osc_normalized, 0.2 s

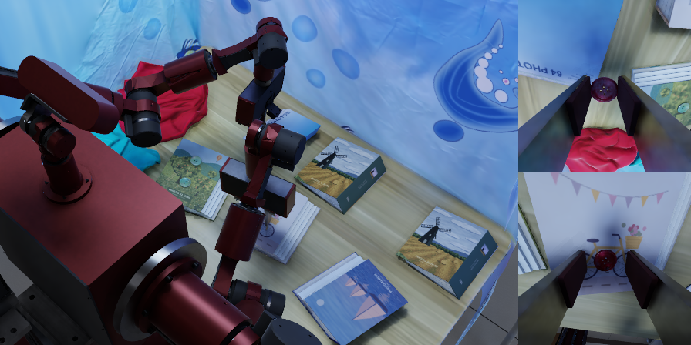R 378 -43 54, 3 0 -100, 23 -97 0, 42. L 552 116 89, -12 3 -99, -97 -23 11, 27. Camera -256 -593 1300, 46 40 -79, 65 -76 0

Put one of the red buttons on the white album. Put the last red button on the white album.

[-0.040, -0.090, 0.078, 0.052, -0.184, 0.090, -0.05, -0.209, -0.279, 0.008, -0.063, -0.007, -0.415, 0.67]
